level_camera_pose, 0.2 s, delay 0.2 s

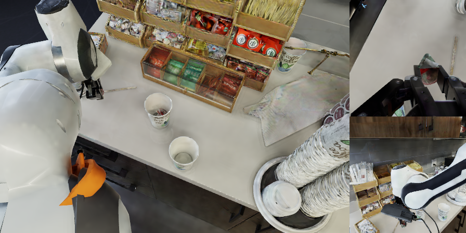R -242 718 466, 2 100 2, -14 -2 99, 28. Camera 848, 0 88 47, 100 0 0
R439680367502600502486498599028

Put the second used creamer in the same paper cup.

R456669362500600500485500599000
